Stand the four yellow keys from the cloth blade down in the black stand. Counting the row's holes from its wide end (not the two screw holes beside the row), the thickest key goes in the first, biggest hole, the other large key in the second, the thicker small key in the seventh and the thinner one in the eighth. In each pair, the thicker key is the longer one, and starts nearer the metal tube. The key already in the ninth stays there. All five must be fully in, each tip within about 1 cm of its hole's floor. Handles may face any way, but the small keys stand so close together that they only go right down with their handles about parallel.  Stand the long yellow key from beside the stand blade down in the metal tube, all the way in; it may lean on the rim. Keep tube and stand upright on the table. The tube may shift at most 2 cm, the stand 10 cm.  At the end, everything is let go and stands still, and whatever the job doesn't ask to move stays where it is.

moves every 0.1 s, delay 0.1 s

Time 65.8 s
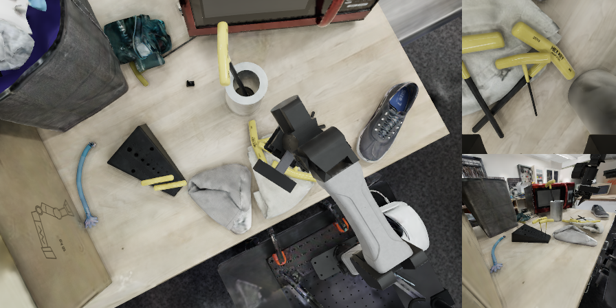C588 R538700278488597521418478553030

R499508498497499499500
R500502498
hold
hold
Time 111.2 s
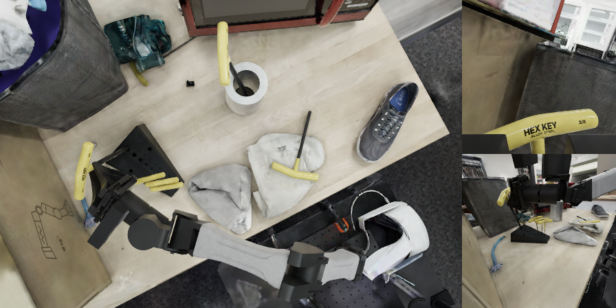C588 R426682250422493562561473575012

R502514497493500500490
R502515498493500500490
R501515498492500500490
R500512498494500499490
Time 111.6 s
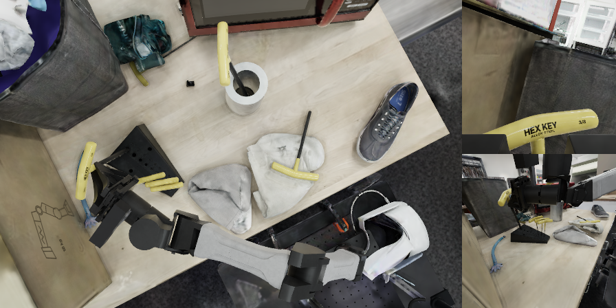C588 R427684250422494562562476575012

R500509498495499499490
R500508498495499499490
R500508498495499499490
R499509497495499499490
R500508498495499499490
R500509498495499499490
R500508498496499499490
R500507500495499499490
R502506502495499499490
R502505504494499500490
R503504505494498500490
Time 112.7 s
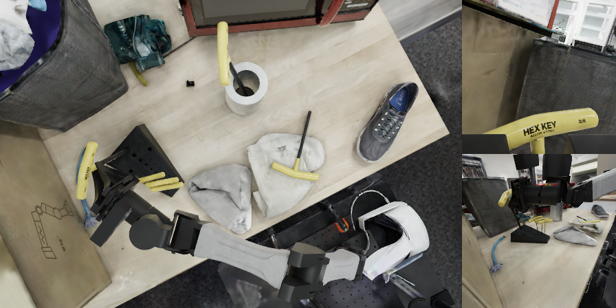C588 R427684250422494563562477575012

R504503507494498500490
R505502509494498500490
R505502509495498499490
R506502510494498500490
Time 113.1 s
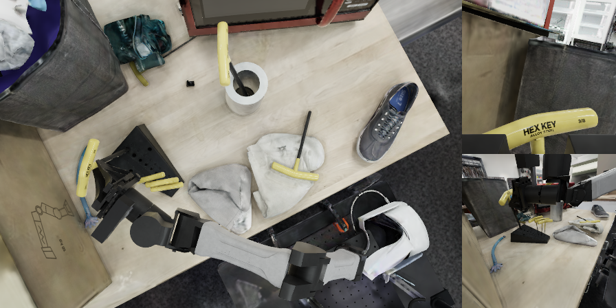C588 R428683251423494563563481575012

R507502511493498500490
R507502511493498500490
R508503510492498500490
R508504510492498500490
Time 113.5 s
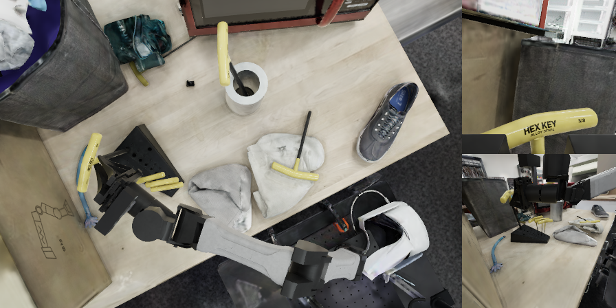C588 R429683254423495564564488576012

R507505509492498500490
R507505509492498501490
R507505508492498501490
R506504506493498501490
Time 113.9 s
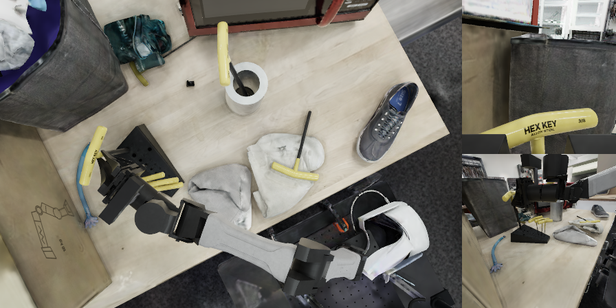C588 R430684257424497565565496576012

R506504505493497501490
R505503504493497502490
R504498502495496502490
R502489500497496505490
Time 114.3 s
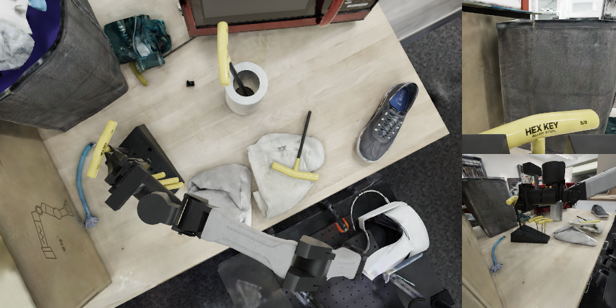C588 R432691259425504566566501575012

R501484500498496507490
R501485499498496507490
R500488498499496506490
R499491497500496505490
